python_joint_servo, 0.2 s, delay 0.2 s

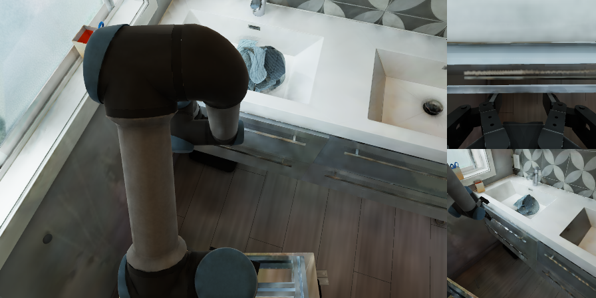R joints -162 -44 121 -183 -95 17, 497 280 -121, 30 1 -96, 0 -100 -1, 55. Camera -12 -7 814, 41 15 -90, 31 -95 -2
arm.servo_j([-2.827, -0.769, 2.114, -3.201, -1.657, 0.303])
arm.gripper.move(0.055)

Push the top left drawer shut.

arm.servo_j([-2.842, -0.754, 2.060, -3.164, -1.654, 0.290])
